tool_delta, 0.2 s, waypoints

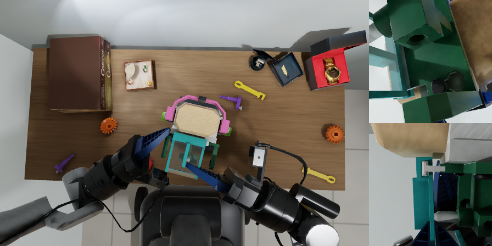R -5 556 -61, -89 -4 46, 0 100 8, 3. L -63 566 16, 80 -27 54, -8 83 55, 0. Camera 858, -4 100 6, 100 4 0

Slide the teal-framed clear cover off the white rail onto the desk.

R501500499500500500497 L510500499500502499500
